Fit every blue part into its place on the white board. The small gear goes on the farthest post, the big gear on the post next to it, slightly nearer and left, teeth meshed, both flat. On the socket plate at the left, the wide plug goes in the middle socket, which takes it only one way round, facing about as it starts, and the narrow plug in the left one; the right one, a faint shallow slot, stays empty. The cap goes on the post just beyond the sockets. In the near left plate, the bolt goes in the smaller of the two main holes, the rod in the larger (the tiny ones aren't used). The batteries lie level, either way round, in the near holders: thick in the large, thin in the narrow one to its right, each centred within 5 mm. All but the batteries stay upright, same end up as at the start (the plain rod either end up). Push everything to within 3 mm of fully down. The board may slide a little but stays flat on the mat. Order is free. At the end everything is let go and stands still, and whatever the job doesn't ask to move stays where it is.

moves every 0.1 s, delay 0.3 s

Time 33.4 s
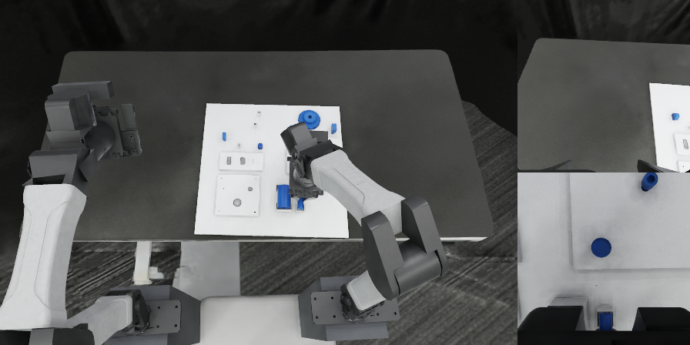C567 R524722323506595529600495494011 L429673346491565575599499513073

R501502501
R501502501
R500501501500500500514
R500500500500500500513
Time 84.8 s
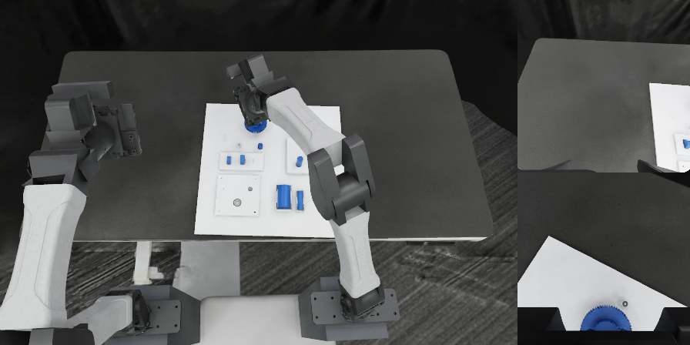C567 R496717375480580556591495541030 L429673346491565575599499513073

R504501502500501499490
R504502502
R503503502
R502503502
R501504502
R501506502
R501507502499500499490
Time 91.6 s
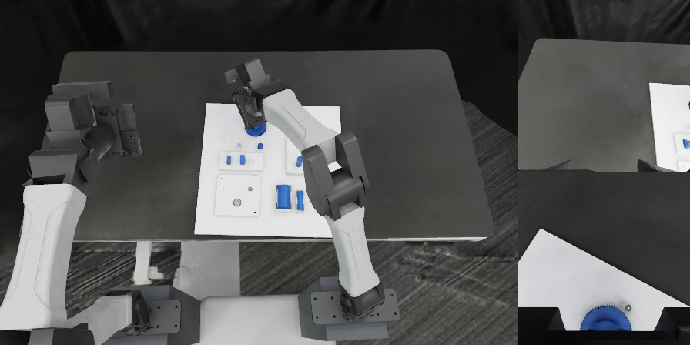C567 R496722376482583553591493541030 L429673346491565575599499513073

R494480498
R494464498
R505461495500501503500
R514462493501503504500
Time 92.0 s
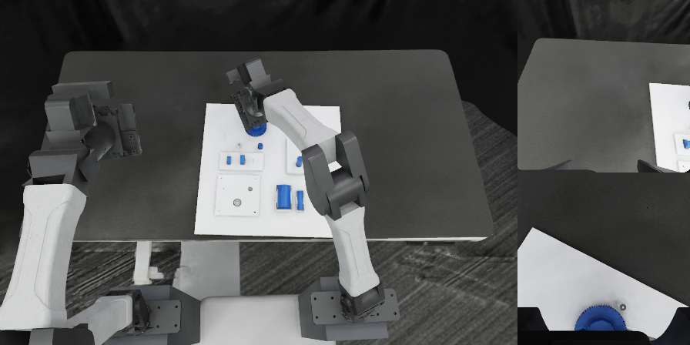C567 R498723376484583554591491540045 L429673346491565575599499513073

R528472486501506504484
R536474483502508505484
R529473488504508506493
R520473497507507508508
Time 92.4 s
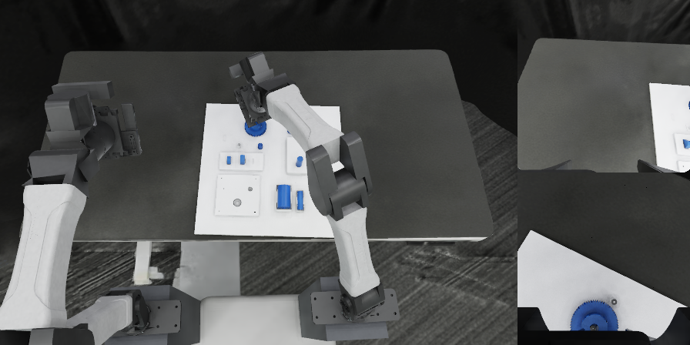C567 R502719376487584553592491538041 L429673346491565575599499513073

R512474502509505508500
R509477501509504508500
R507477502508504508500
R503476504508503508500
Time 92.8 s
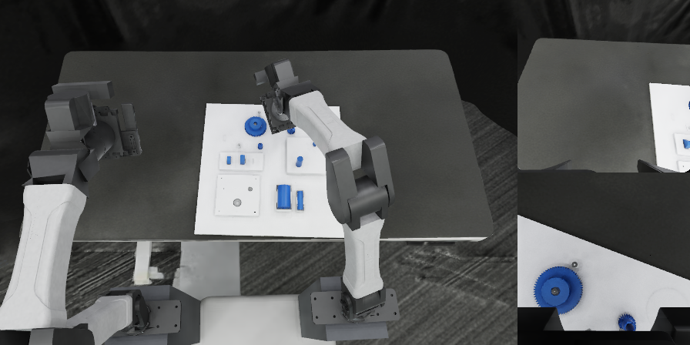C567 R515719370493586551595490529031 L429673346491565575599499513073

R496474506508502508500
R494476507508500507500
R492478507507499507500
R494480506507499507500
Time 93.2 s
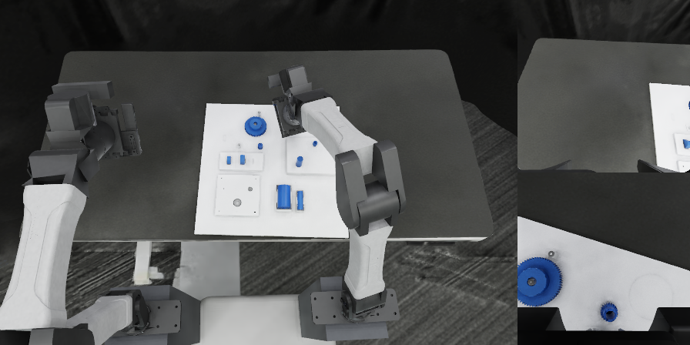C567 R521721368495585553597491524030 L429673346491565575599499513073

R495481505506498507500
R495482505506498507500
R493480506506497506500
R491478505506497506500
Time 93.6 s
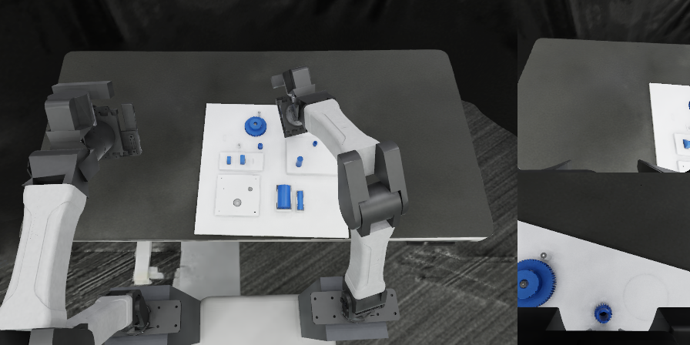C567 R523722369495584554597491522030 L429673346491565575599499513073

R489477505506496506500
R488477504506496506500
R488477504506497506500
R488477504505497506500
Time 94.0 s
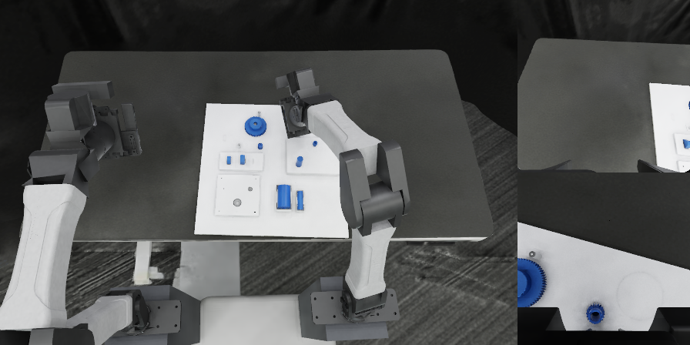C567 R525723369496584554597491521030 L429673346491565575599499513073

R488476504505497506500
R489478504505497506500
R491483503504498504500
R494492502502498502500
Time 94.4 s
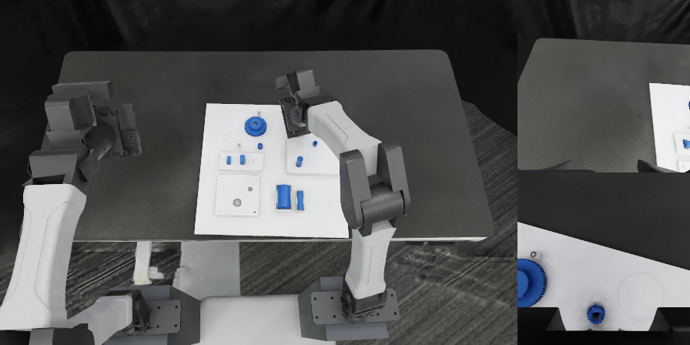C567 R524722369495583555597492522030 L429673346491565575599499513073

R497500501
R499503500
R500503500
R500502501
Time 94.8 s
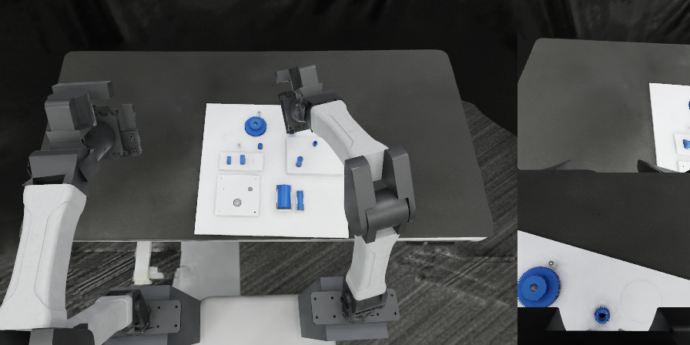C567 R523716370490580559597495523030 L429673346491565575599499513073

R501502501
R501502501
R501504500
R501505498
R501505498
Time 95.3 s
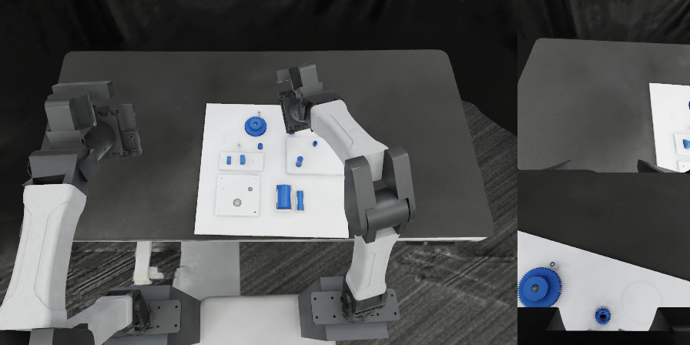C567 R522716371490580559597495523030 L429673346491565575599499513073

R501505498
R501505498
R501503498
hold
hold
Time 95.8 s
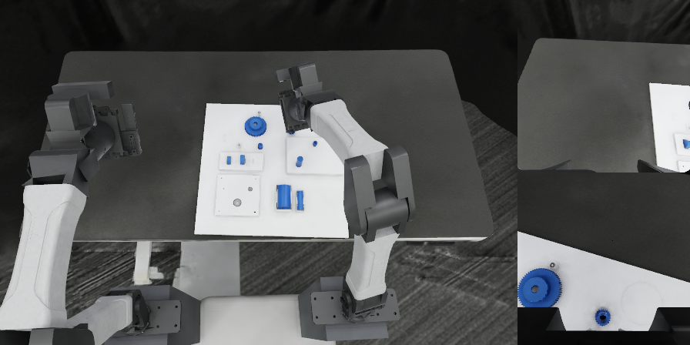C567 R522716371490580559597495523030 L429673346491565575599499513073

hold
R498505502
R497508504499500500500
R496511505
R495510506499499500500
R495506505
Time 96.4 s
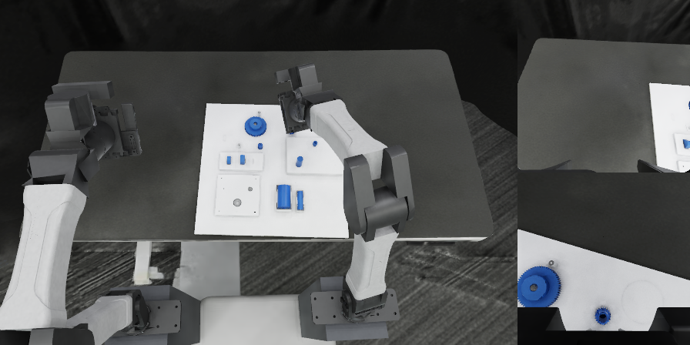C567 R522717370490581558597495524030 L429673346491565575599499513073

R495504507500499500500
R495504507
R496506506
R497505503
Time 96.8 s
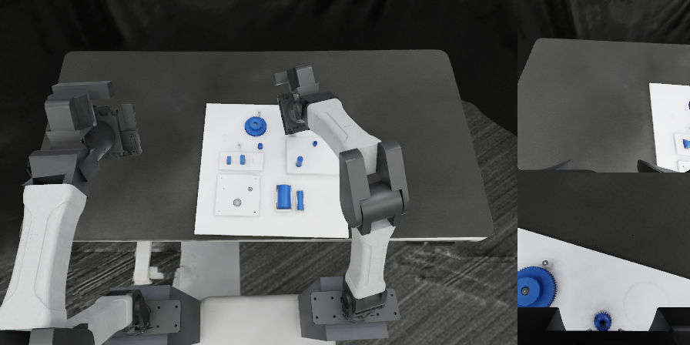C567 R522721372491582556597495524030 L429673346491565575599499513073

R497503502
R497500502
R497499503
R496499503
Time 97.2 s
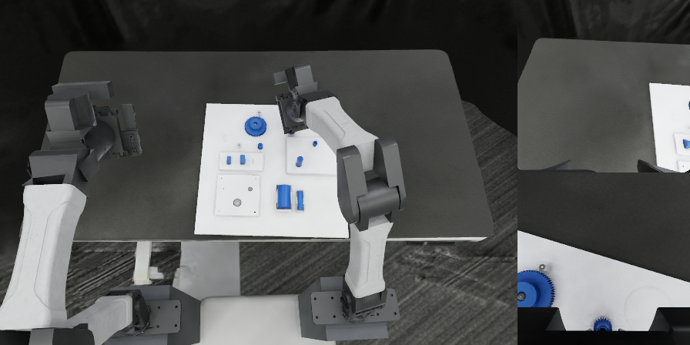C567 R522723373491583555597495524030 L429673346491565575599499513073

R497499503
R497499503
R497499502
R498499502
R498499502
R499499502
hold
